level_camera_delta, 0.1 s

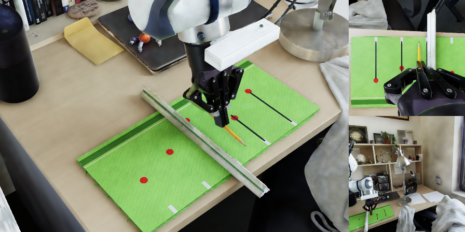R 79 657 635, 20 94 -28, -77 -3 -64, 6. Camera 701, -1 71 70, 100 1 0

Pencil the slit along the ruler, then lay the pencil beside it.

R512505496496499493494
